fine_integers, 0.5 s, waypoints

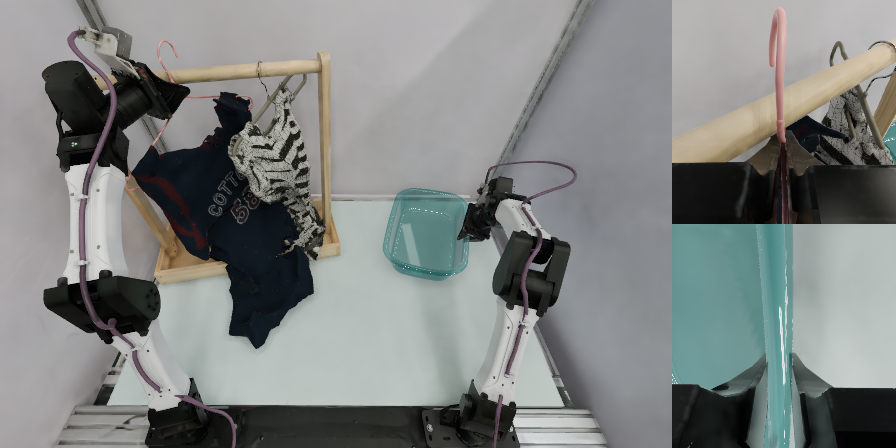R 513 -417 78, 49 6 -87, -28 -93 -23, 16. L 523 322 548, 88 -46 15, -46 -89 0, 4. Camera -111 -7 825, 67 0 -74, 1 -100 0
51269,-41660,7804,-28568,5015,-7240,1584,52285,32236,54772,17818,-4351,20803,356

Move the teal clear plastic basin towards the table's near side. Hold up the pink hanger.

51830,-41487,9469,-28337,4877,-7833,0,52373,32444,54517,17946,-4245,20550,0
